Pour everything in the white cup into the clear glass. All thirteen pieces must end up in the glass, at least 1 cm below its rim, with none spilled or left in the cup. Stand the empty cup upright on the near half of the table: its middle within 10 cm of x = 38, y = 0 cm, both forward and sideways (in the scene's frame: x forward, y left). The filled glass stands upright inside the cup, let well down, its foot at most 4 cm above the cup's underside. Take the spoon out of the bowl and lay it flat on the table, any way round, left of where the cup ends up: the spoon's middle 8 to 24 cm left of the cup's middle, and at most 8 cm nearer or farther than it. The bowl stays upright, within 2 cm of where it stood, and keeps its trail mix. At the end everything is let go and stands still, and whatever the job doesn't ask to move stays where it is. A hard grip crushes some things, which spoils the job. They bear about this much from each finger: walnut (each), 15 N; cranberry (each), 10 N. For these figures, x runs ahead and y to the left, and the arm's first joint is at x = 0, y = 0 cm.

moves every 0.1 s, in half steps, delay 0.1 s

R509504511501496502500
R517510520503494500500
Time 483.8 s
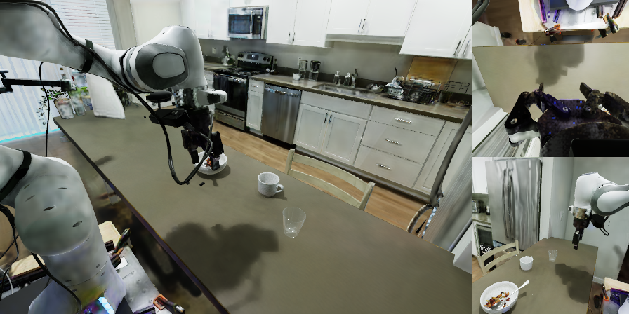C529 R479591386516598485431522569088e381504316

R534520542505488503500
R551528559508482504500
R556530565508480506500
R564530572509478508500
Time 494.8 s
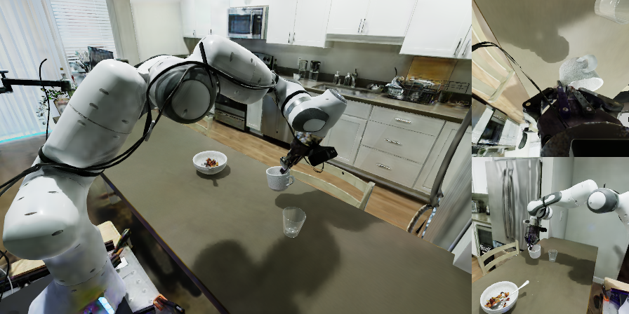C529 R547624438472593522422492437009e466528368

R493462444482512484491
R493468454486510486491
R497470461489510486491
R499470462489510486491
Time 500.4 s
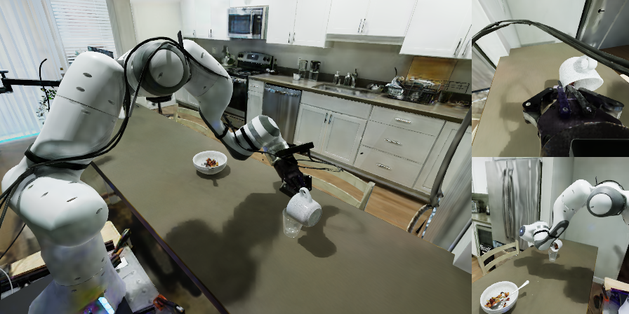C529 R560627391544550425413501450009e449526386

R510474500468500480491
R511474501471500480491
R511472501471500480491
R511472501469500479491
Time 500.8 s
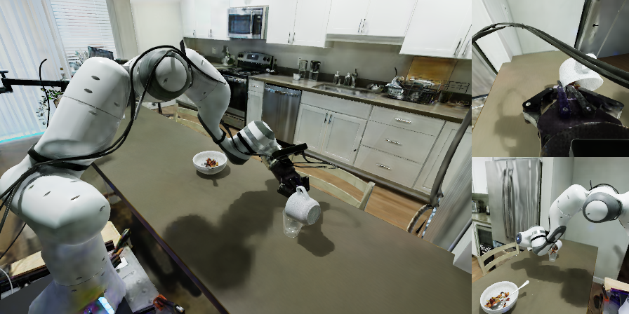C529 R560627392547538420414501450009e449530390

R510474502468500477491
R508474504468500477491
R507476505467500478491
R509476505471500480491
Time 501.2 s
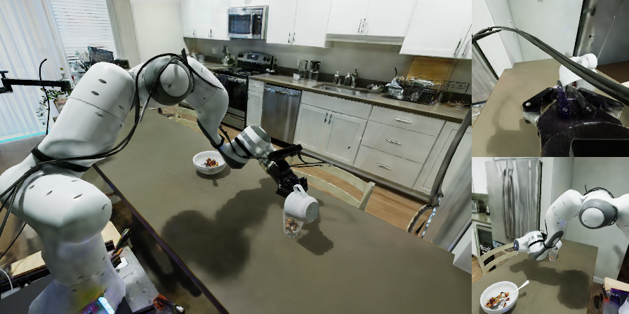C529 R559627392549527417413502450009e448535395

R511474504475500482491
R514474501481500487491
R513472500485500489491
R513470497488500492491
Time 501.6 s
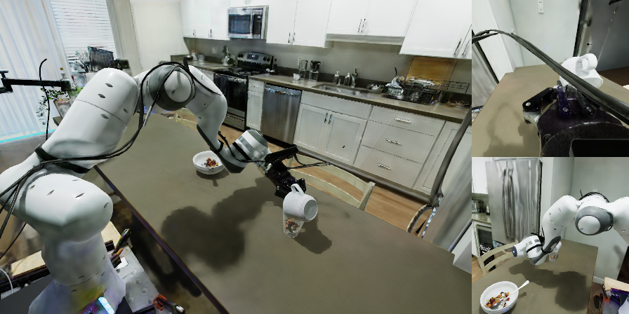C529 R559627393550518415414502450009e448539398

R510470497488498492491
R507478496492498494491
R503488497495500497491
hold
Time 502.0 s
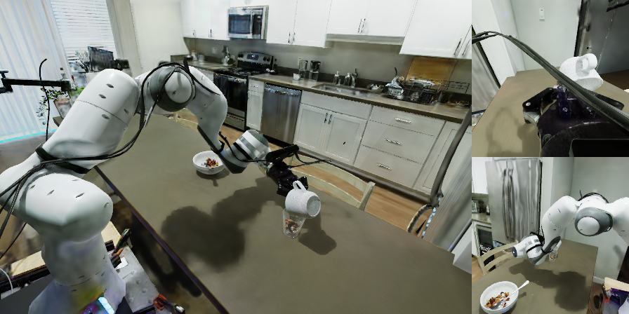C529 R560624393551513415414503449009e448540398

hold
hold
hold
hold
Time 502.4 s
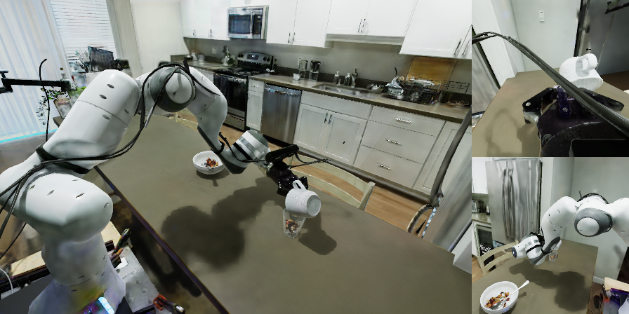C529 R560623393550512414414503450009e448540399

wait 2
R498496501504500502491
R498494501509500505491
R497484503519500513491
R495478504529500520491
R490472503543500530491
R484472500552500538491
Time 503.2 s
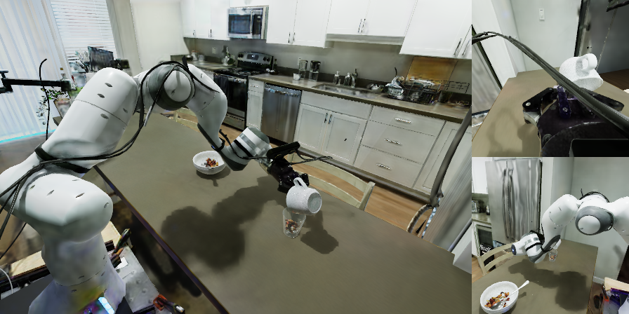C529 R561621394550517415414504450009e448538397

R472476497557500541491
R459482500560500541491
R444490505562502540491
R432498509560502538491
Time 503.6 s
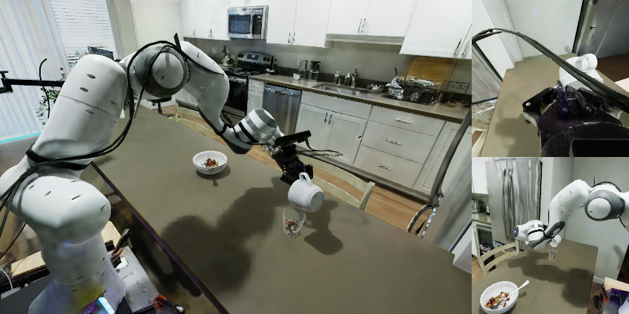C529 R561616394544542421412502452009e447526388

R426504514561502536491
R425506516559500534491
R423506517559500534491
R423502517561502533491
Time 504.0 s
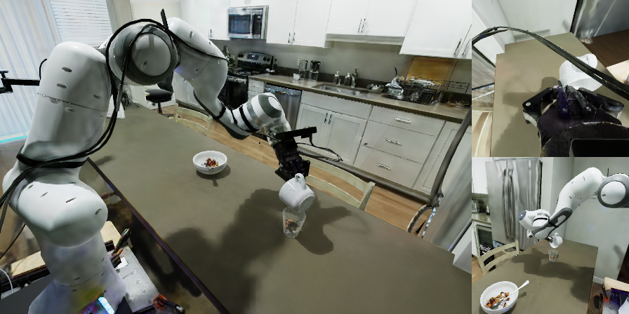C529 R553616395532567433410500456009e445516377

R423500520561502533491
R424498521561502530491
R425498523560502528491
R425498525560502528491
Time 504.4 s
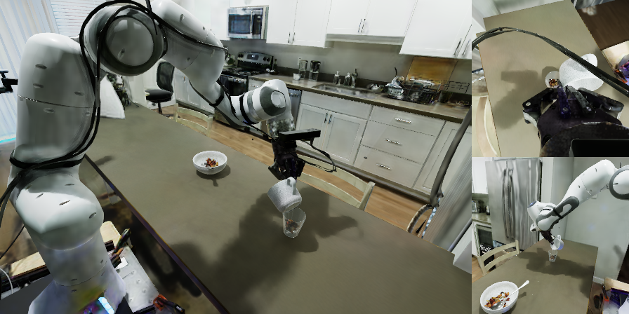C529 R544616397518586452409496460009e442510368

R425502528560502526491
R423506530562502524491
R422516531562504522491
R420522532561506520491
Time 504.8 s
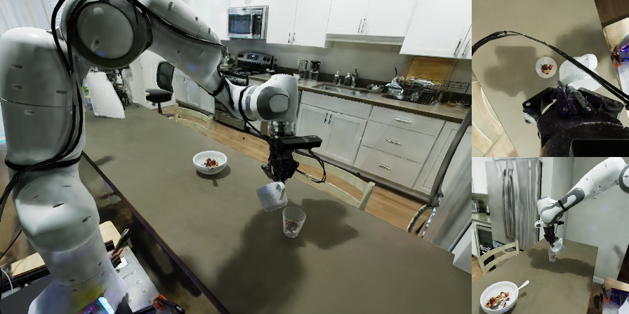C529 R535618400502597475408492461009e439506361

R419528533561506517491
R419530533560508516491
R419532533561508514491
R419532531560510513491
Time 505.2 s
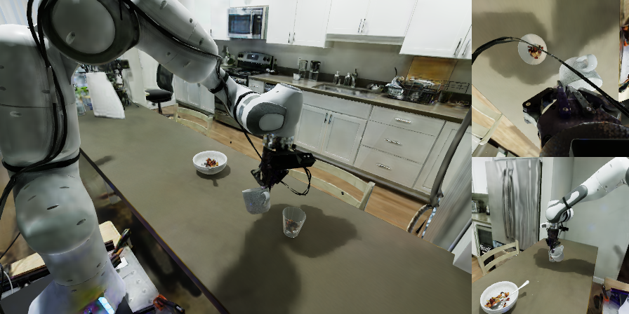C529 R524625404489599502408490463009e437503356

R420530532559512511491
R422530531557512513491
R428528529553512511491
R439526524548512507491
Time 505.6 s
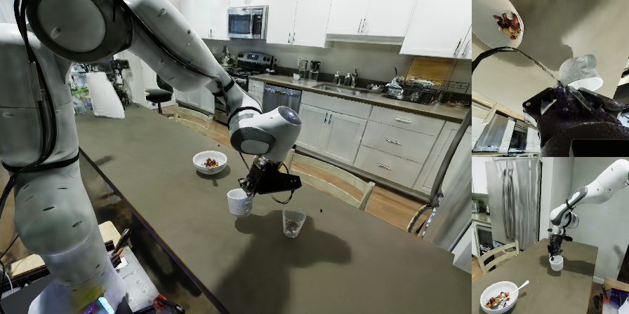C529 R511632410478593529407489464009e436502354

R456518516537512504491
R472520510528510500491
R485520507520508499491
R491522505516508497491
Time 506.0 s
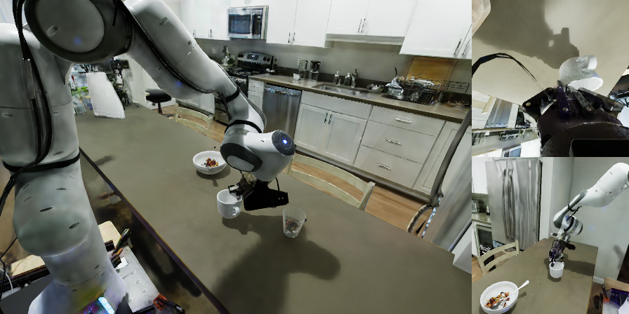C529 R503637413474585546407490465009e436503353

R495522504513508497491
R501520502510508497491
R504518499506506495491
R507516496503506495491
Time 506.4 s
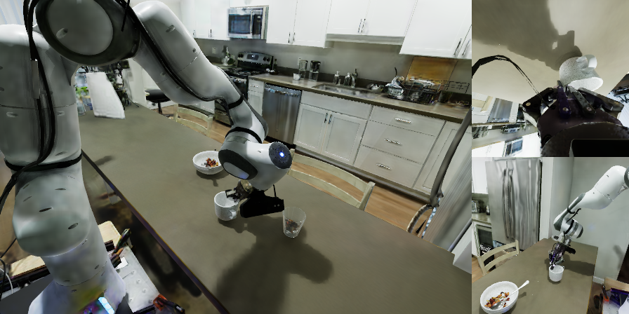C529 R501641414473582550407490465009e438504355

R510516497503506495491
R513510497503508495491
R513508497503508495491
R516506497502508493491
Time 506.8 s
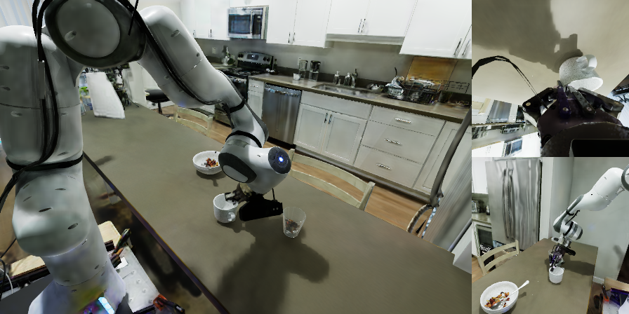C529 R500643414472582550407490465009e440504356

R516502497502508493491
R516500497502508493491
R514498499502508493491
R514498499502508493491
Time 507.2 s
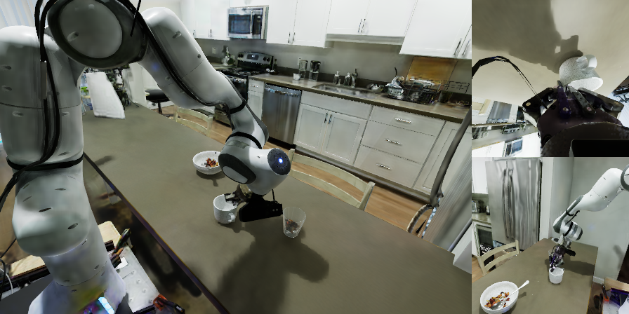C529 R500644414472582550407490465009e440505356

R514498499502506493491
R510498497503506495491
R505498493
R499498493
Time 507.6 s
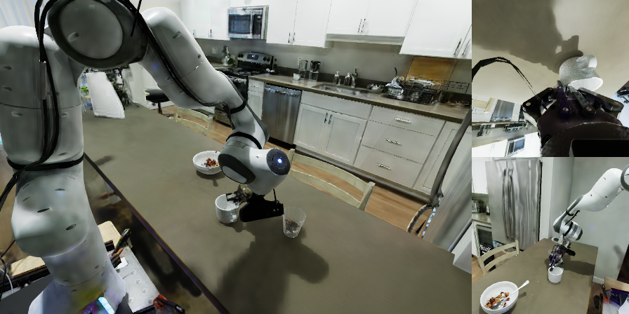C529 R502644414475582552406492467009e440505356

R496500495
R495500497
R495500497
R495500497
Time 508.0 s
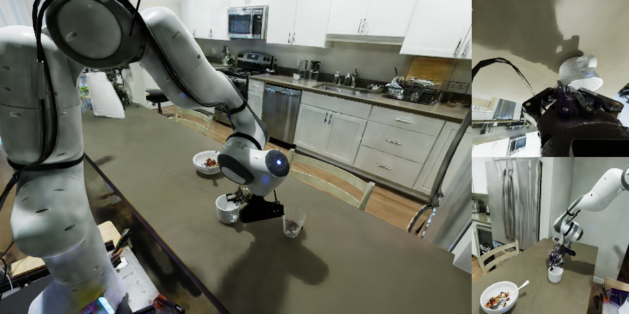C529 R503644414477582553405493468009e440504355

R496500498
hold
hold
hold
